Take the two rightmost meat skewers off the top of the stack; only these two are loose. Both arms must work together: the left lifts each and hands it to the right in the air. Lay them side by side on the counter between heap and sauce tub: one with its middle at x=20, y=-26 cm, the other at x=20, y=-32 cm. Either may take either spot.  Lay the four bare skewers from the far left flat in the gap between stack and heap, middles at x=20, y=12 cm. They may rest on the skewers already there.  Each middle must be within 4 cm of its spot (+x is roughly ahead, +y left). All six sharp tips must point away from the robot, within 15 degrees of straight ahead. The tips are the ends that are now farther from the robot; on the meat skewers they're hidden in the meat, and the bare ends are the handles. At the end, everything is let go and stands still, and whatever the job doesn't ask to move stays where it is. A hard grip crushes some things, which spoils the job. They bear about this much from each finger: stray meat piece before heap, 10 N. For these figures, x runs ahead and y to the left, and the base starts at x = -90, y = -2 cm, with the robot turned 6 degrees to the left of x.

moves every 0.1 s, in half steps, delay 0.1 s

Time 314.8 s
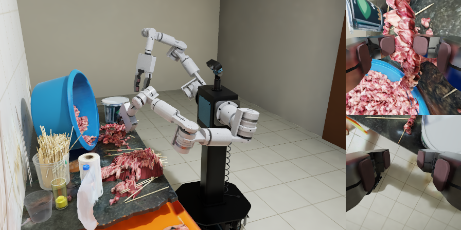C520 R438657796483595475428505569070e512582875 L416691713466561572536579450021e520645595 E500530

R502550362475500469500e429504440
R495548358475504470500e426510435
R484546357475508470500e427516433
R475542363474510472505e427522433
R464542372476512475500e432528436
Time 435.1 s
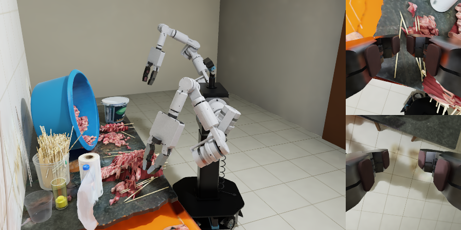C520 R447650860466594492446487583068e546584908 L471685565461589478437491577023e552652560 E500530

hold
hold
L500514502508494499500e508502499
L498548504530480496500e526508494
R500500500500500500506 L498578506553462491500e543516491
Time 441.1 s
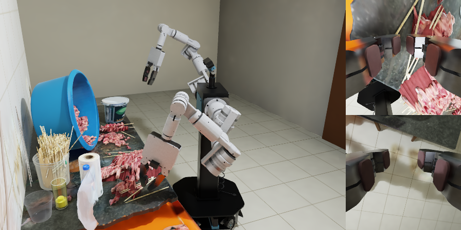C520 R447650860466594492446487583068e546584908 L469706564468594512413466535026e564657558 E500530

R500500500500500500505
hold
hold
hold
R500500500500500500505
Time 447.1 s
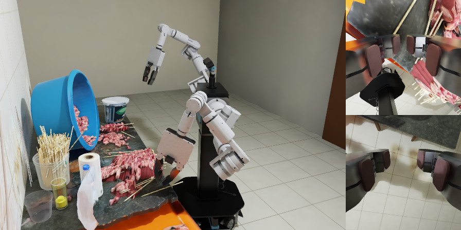C520 R447650860466594492446487583072e546584908 L486707578468594513413465535025e575664558 E500530

hold
hold
hold
R500500500500500500506
hold
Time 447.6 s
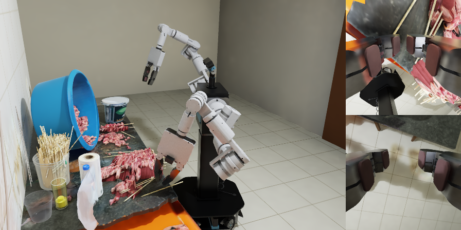C520 R447650860466594492446487583072e546584908 L486707578468594513413465535023e575664558 E500530

hold
hold
hold
hold
hold
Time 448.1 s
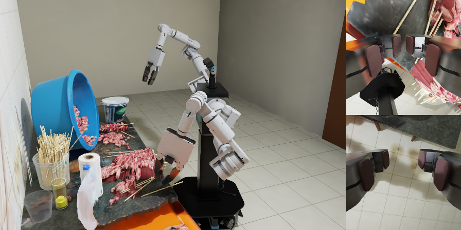C520 R447650860466594492446487583068e546584908 L486707578468594513413465535024e575664558 E500530

hold
hold
hold
hold
R500500500500500500505
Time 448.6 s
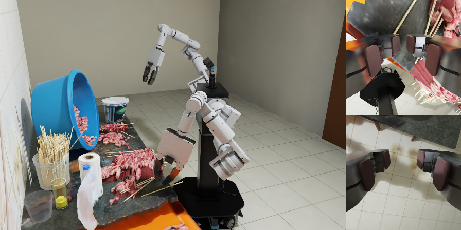C520 R447650860466594492446487583071e546584908 L486707578468594513413465535026e575664558 E500530

hold
hold
hold
R500500500500500500505
hold
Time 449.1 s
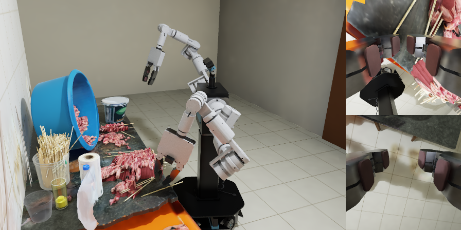C520 R447650860466594492446487583072e546584908 L486707578468594513413465535024e575664558 E500530

hold
hold
R500500500500500500505
hold
hold
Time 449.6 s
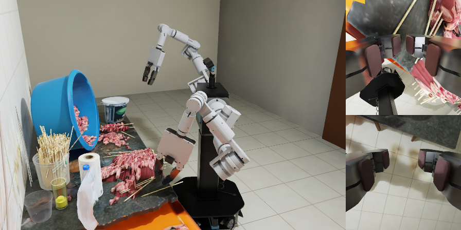C520 R447650860466594492446487583067e546584908 L486707578468594513413465535024e575664558 E500530

hold
hold
hold
hold
R500500500500500500506
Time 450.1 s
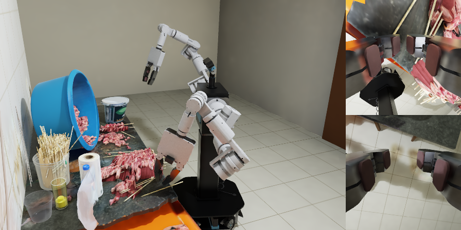C520 R447650860466594492446487583072e546584908 L486707578468594513413465535026e575664558 E500530

hold
hold
hold
hold
hold
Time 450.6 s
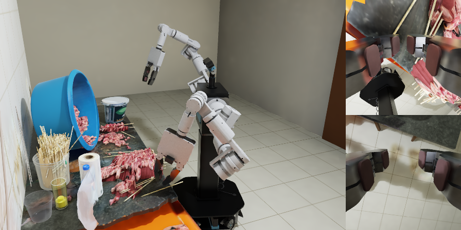C520 R447650860466594492446487583072e546584908 L486707578468594513413465535024e575664558 E500530

hold
hold
hold
hold
hold
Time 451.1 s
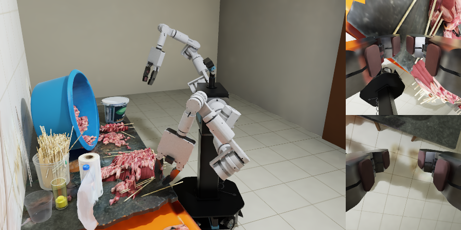C520 R447650860466594492446487583067e546584908 L486707578468594513413465535023e575664558 E500530

R500500500500500500505
hold
hold
hold
R500500500500500500505
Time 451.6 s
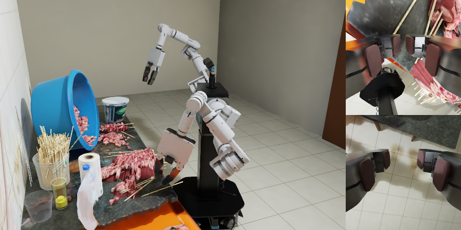C520 R447650860466594492446487583073e546584908 L486707578468594513413465535025e575664558 E500530

hold
hold
hold
hold
hold
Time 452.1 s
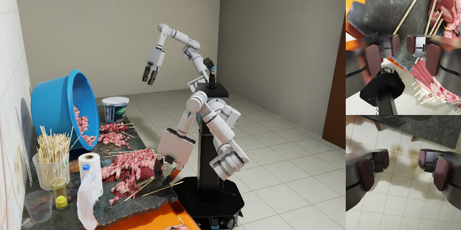C520 R447650860466594492446487583071e546584908 L486707578468594513413465535025e575664558 E500530

hold
R500500500500500500505
hold
hold
hold
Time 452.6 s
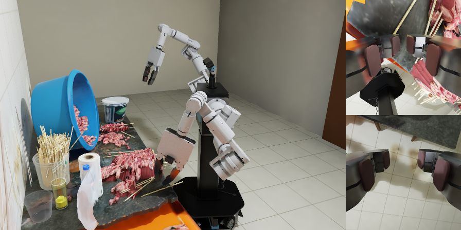C520 R447650860466594492446487583068e546584908 L486707578468594513413465535023e575664558 E500530

R500500500500500500505
hold
hold
hold
R500500500500500500505
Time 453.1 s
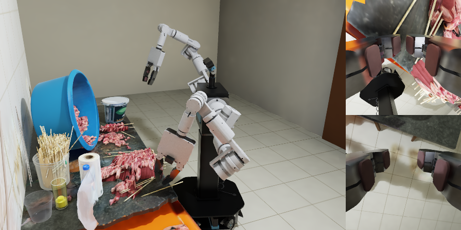C520 R447650860466594492446487583073e546584908 L486707578468594513413465535024e575664558 E500530

hold
hold
hold
hold
hold
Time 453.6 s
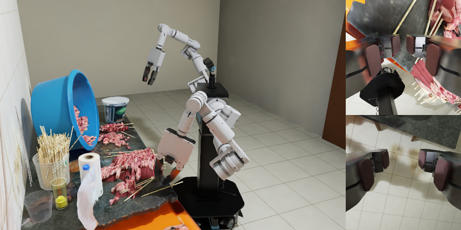C520 R447650860466594492446487583070e546584908 L486707578468594513413465535026e575664558 E500530

hold
R500500500500500500506
hold
hold
hold
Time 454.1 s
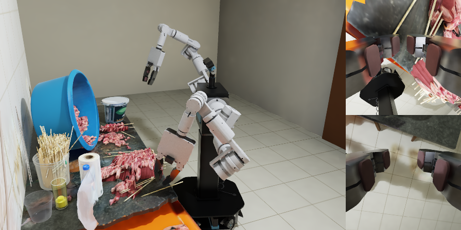C520 R447650860466594492446487583069e546584908 L486707578468594513413465535024e575664558 E500530

hold
hold
hold
hold
hold
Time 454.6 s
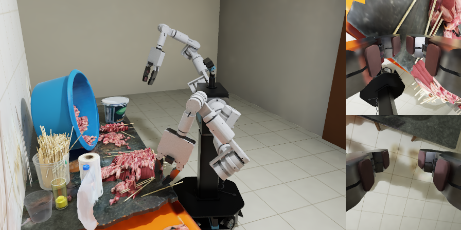C520 R447650860466594492446487583073e546584908 L486707578468594513413465535023e575664558 E500530

hold
hold
R500500500500500500505
hold
hold
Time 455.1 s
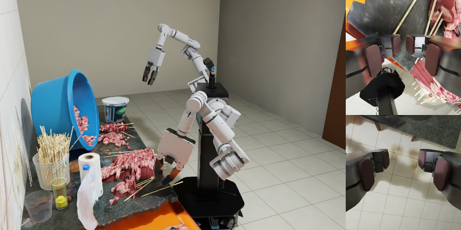C520 R447650860466594492446487583068e546584908 L486707578468594513413465535026e575664558 E500530

hold
R500500500500500500505
hold
hold
hold
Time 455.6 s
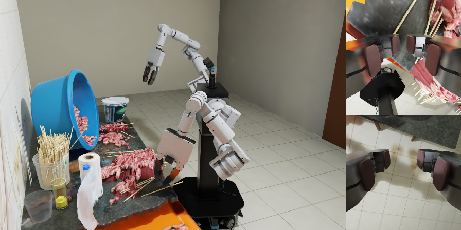C520 R447650860466594492446487583071e546584908 L486707578468594513413465535025e575664558 E500530

hold
hold
L511504509496510494500e488492499
R500500500500500500505 L536514528487536481500e458476499
L563518542480564469500e428458501
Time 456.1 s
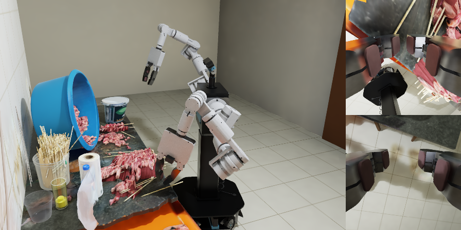C520 R447650860466594492446487583072e546584908 L490708580475596512416472546023e571661558 E500530

L580510537479576460500e413448506
L575498523482570463500e417450510
R500500500500500498506 L547492509488546475500e445468510
L518494503495518490500e476486504
hold
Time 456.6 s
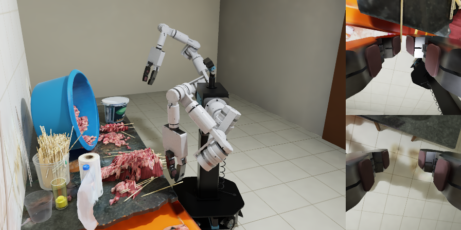C520 R447650860466594493446487583069e546584908 L504709586505600503445500584025e556652560 E500530

hold
hold
hold
hold
hold
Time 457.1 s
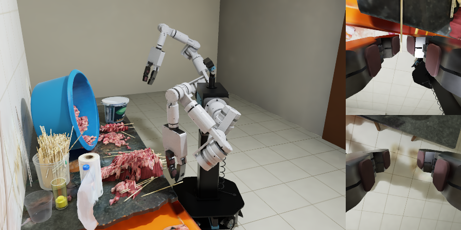C520 R447650860466594493446487583070e546584908 L504709586505600503445500584026e555652560 E500530

hold
hold
hold
R500500500500500502505
hold
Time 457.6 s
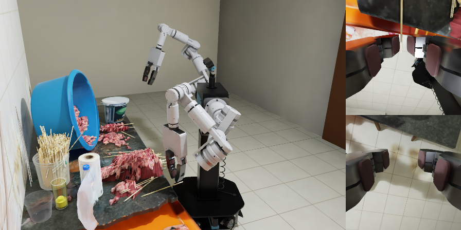C520 R447650860466594493446487583073e546584908 L504709586505600503445500584024e555652560 E500530

hold
hold
R500500500500500500506
hold
hold
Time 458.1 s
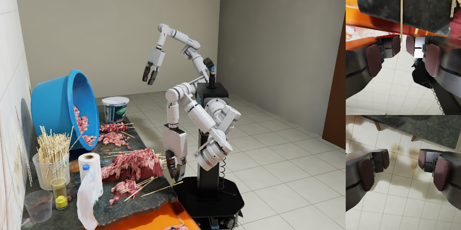C520 R447650860466594493446487583069e546584908 L505709586505600503445500584023e555652560 E500530

hold
hold
hold
hold
hold
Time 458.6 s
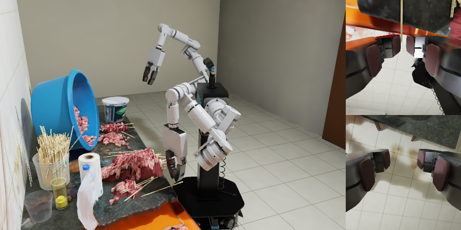C520 R447650860466594493446487583070e546584908 L505709586505600503445500584026e555652560 E500530

hold
hold
hold
R500500500500500500505
hold
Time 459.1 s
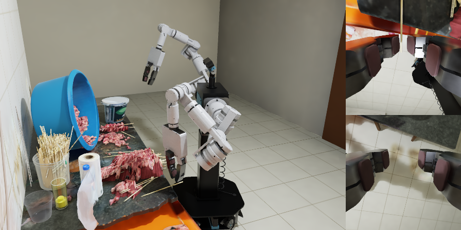C520 R447650860466594493446487583073e546584908 L505709586505600503445500584025e555652560 E500530

hold
hold
R500500500500500500505
hold
hold
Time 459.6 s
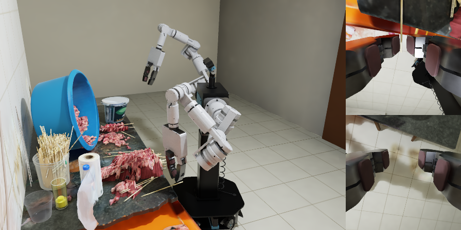C520 R447650860466594493446487583068e546584908 L505709586505600503445500584023e555652560 E500530

hold
R500500500500500500505
hold
hold
hold
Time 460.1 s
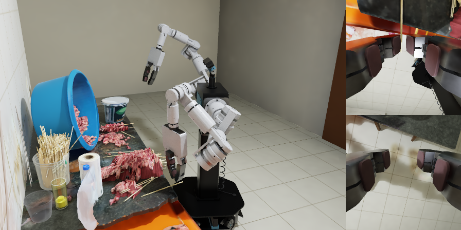C520 R447650860466594493446487583070e546584908 L505709586505600503445500584025e555652560 E500530

hold
hold
hold
hold
hold
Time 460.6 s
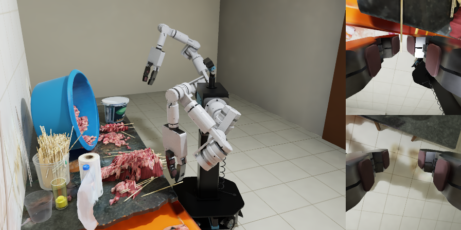C520 R447650860466594493446487583073e546584908 L505709586505600503445500584025e555652560 E500530

hold
hold
R500500500500500500505
hold
hold
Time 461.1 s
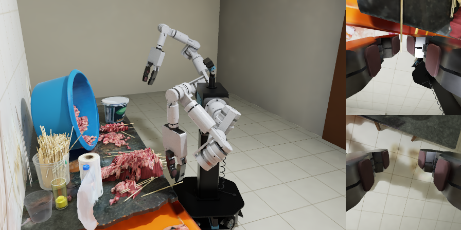C520 R447650860466594493446487583069e546584908 L505709586505600503445500584023e555652560 E500530

hold
R500500500500500500506
hold
hold
hold
